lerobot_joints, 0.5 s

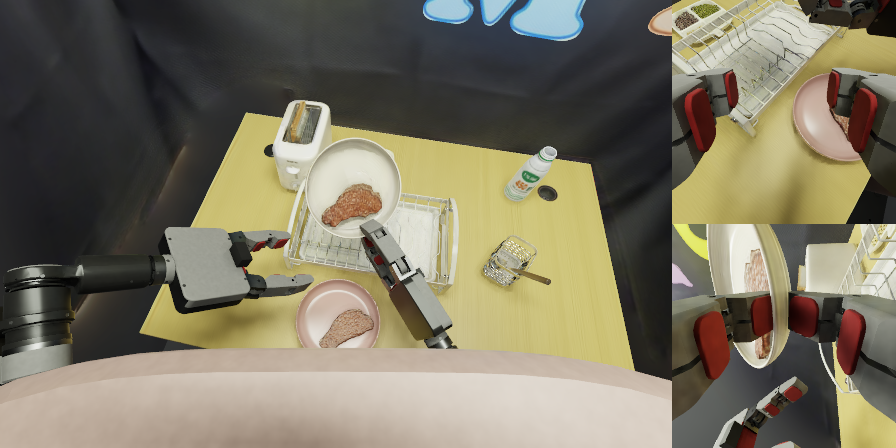R joints -120 119 -101 50 -36 60 -104, 415 -61 217, 87 48 9, 8 4 -100, 7. L joints -86 -50 162 -134 5 49 -20, 342 94 185, 33 -65 -68, -89 -46 1, 100. Torso joints 180. Base. Head 0 62. Camera 79 2 843, 48 0 -88, 0 -100 0
{"right_j1.pos": -120.0, "right_j2.pos": 118.8, "right_j3.pos": -101.1, "right_j4.pos": 50.2, "right_j5.pos": -36.4, "right_j6.pos": 60.4, "right_j7.pos": -104.2, "right_grip.pos": 7, "left_j1.pos": -86.3, "left_j2.pos": -49.7, "left_j3.pos": 161.9, "left_j4.pos": -134.0, "left_j5.pos": 5.0, "left_j6.pos": 48.5, "left_j7.pos": -20.5, "left_grip.pos": 94, "t1.pos": 180.1, "forward.pos": 0.0, "left.pos": 0.0, "turn_left.pos": 0.0, "pan.pos": 0.0, "tilt.pos": 61.9}

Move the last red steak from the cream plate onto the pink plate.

{"right_j1.pos": -136.5, "right_j2.pos": 114.9, "right_j3.pos": -117.6, "right_j4.pos": 91.0, "right_j5.pos": -54.6, "right_j6.pos": 14.3, "right_j7.pos": -80.9, "right_grip.pos": 7, "left_j1.pos": -86.3, "left_j2.pos": -49.7, "left_j3.pos": 161.9, "left_j4.pos": -134.0, "left_j5.pos": 5.0, "left_j6.pos": 48.5, "left_j7.pos": -20.5, "left_grip.pos": 94, "t1.pos": 180.1, "forward.pos": 0.0, "left.pos": 0.0, "turn_left.pos": 0.0, "pan.pos": 0.0, "tilt.pos": 61.9}
